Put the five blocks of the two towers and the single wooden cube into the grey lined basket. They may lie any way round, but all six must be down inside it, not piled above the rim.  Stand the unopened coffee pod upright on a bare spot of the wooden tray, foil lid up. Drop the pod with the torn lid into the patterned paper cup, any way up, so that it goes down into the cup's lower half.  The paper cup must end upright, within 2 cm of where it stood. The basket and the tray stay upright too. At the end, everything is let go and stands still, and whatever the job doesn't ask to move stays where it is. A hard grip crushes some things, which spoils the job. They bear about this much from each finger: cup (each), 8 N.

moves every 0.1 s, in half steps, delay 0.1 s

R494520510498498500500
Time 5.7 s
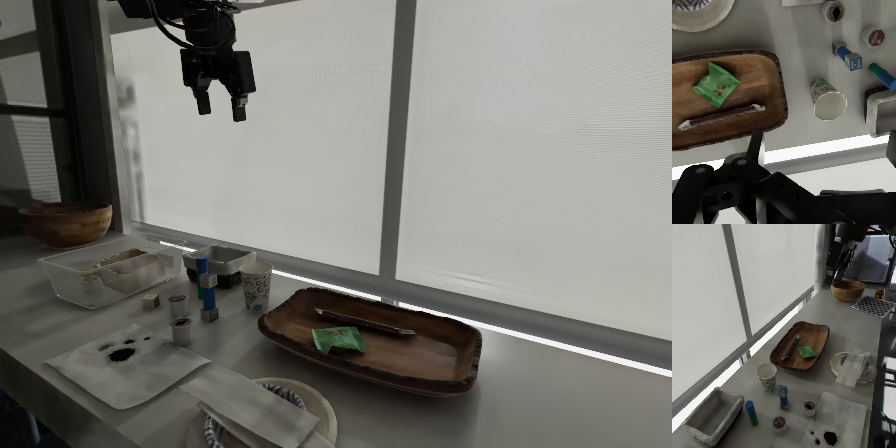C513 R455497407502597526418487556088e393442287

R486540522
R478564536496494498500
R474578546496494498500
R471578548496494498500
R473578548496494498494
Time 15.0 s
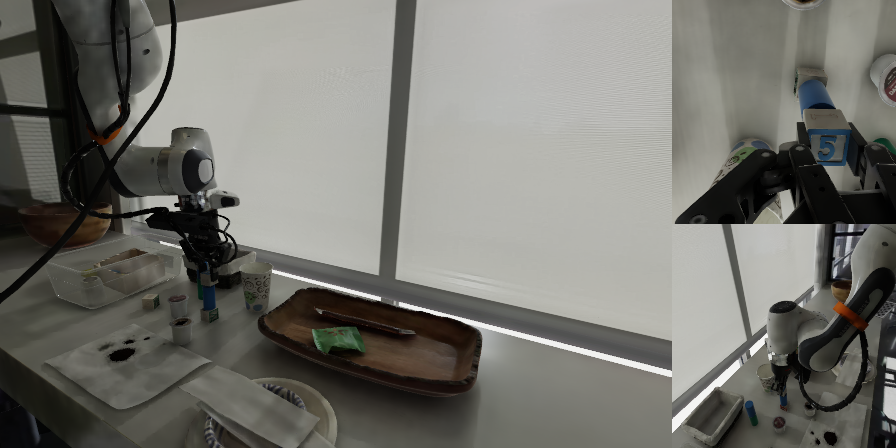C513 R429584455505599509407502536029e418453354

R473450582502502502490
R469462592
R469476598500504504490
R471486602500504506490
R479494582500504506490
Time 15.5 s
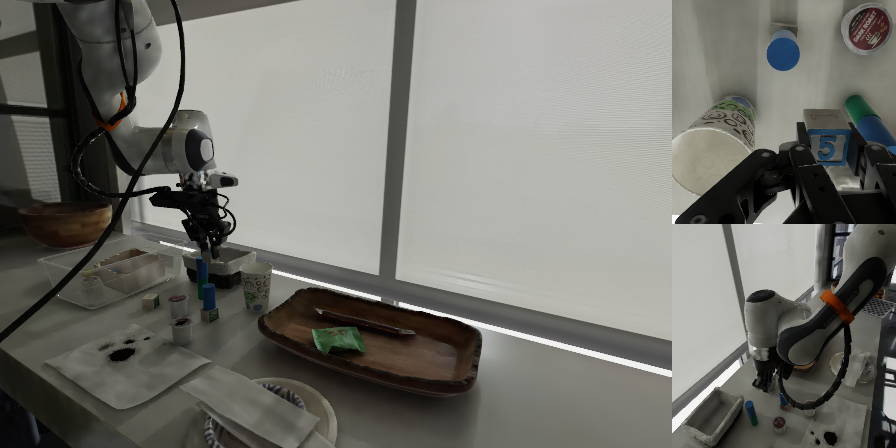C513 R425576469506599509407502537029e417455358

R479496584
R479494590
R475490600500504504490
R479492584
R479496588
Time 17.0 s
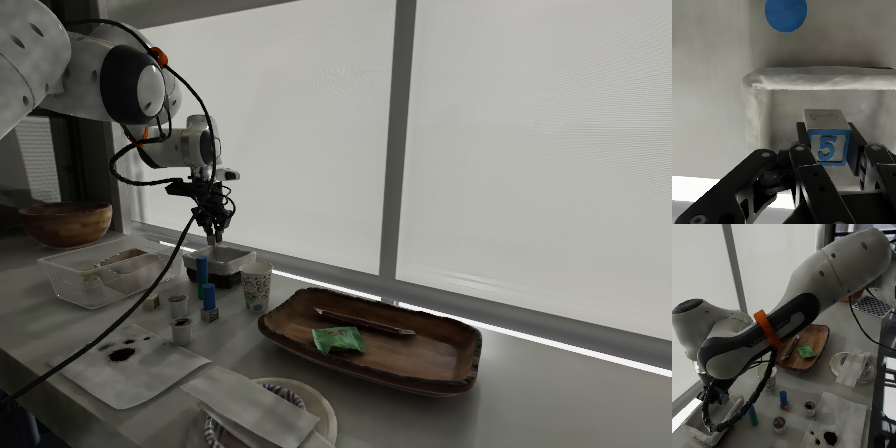C513 R415578504504600507408501540029e414484382

R502512528
R502514522
R502516520
R500516518
R500514518
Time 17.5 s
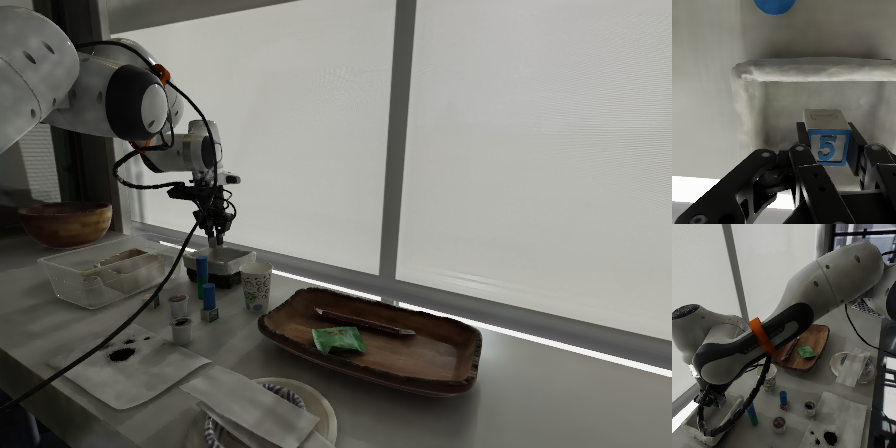C513 R415581507504600507408501540029e413489384

R500508516
R502504514
R502500512
R502498510
R502496510
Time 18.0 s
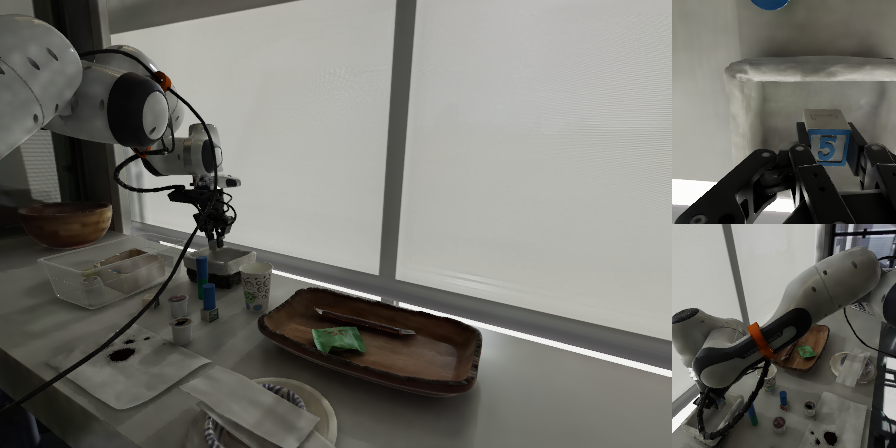C513 R415583507504600507408501540029e413491385

R502496510
R502498508
R500500506
hold
hold
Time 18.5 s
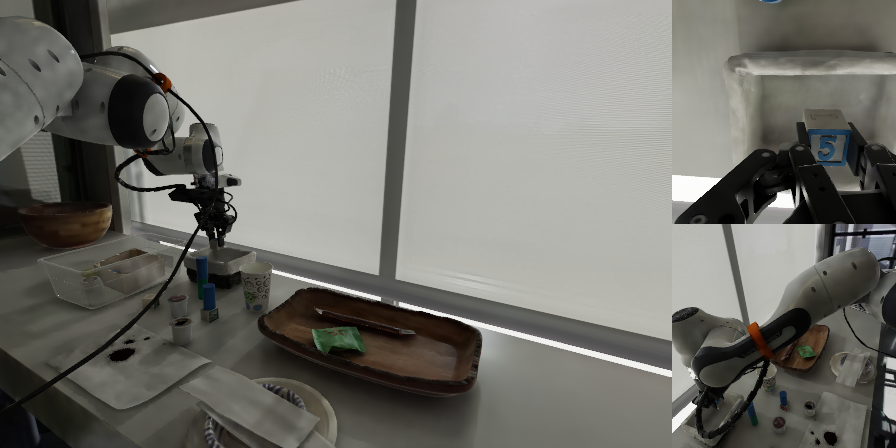C513 R415582509504600508408500540029e413492385

hold
hold
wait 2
R500474498
R500448498
R502482500
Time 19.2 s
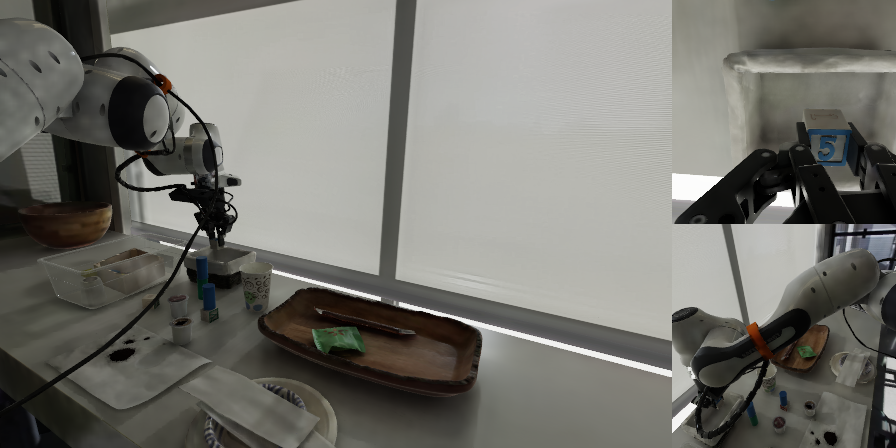C513 R415581509504600508408501540029e413492386

R504522498498500502490
R504556496
R506582498496500504490
R504592504
R504588512
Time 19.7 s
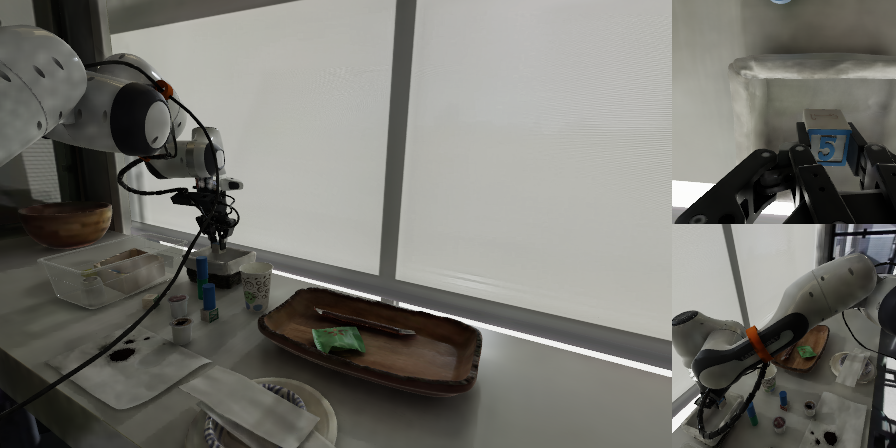C513 R417588507504600505408502539029e413496387

R502566516
R500552516
R498542516
R498536516
R498532514
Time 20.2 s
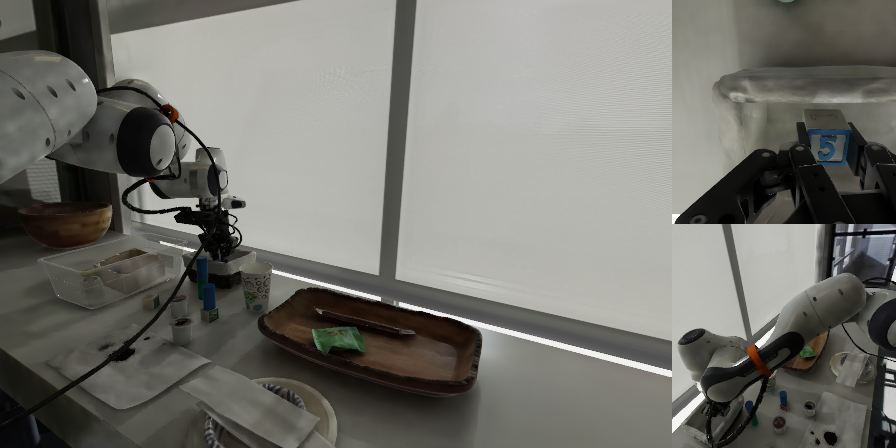C513 R417601508504600504408502539029e414503389

R498524514
R498514514
R496506512
R496500512
R498500512
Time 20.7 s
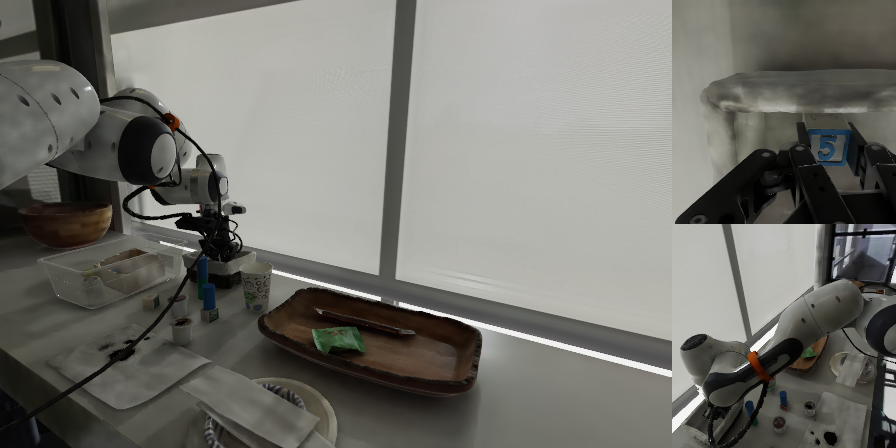C513 R417603508504600504408502539029e413505389

R498500510
R498502510
R498508508
R498514504
R500518502
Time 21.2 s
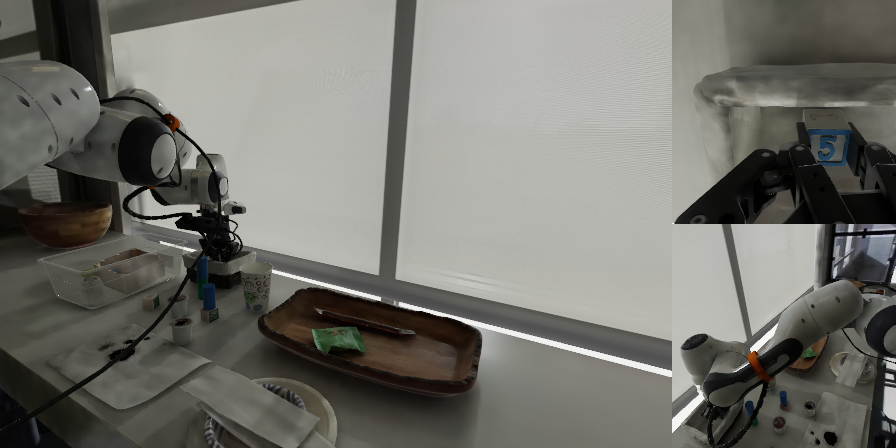C513 R417603509503600506408500540029e413506389

R500518502
R500518502
R498516502
R498510502
R498504502
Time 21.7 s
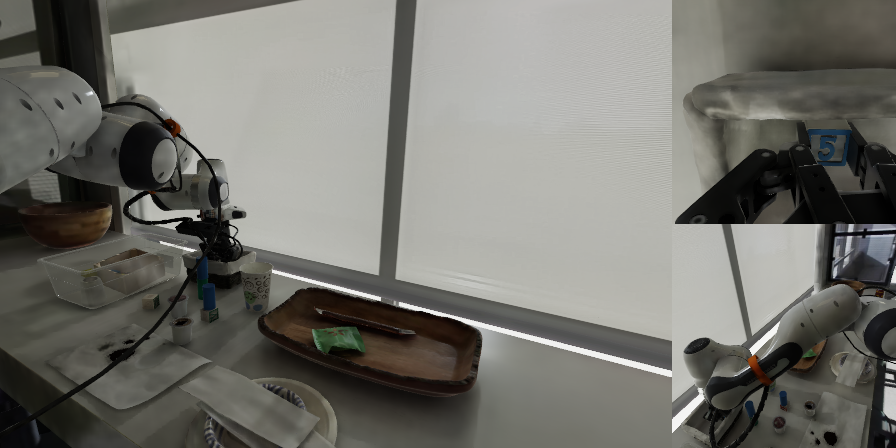C513 R417607509503600506408500540029e414508389

R500500502500498500514
R500498502500498500508
R500500502500500500508
hold
hold
